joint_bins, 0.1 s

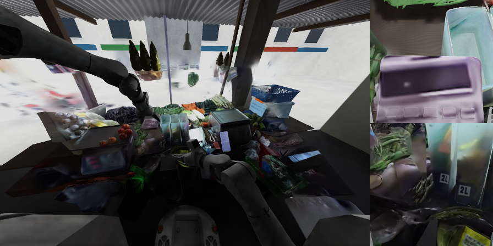R joints -84 -11 -26 -139 -1 -65 8, 355 45 200, 70 47 -55, 56 -83 0, 119. L joints -62 40 151 -94 -152 25 29, 538 270 320, 49 1 -87, 3 -100 1, 114. Base. Camera -100 25 722, 83 0 -55, 0 -100 0

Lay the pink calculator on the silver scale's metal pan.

128 128 128 128 128 128 128 253 128 123 125 139 139 142 110 230 128 128 128
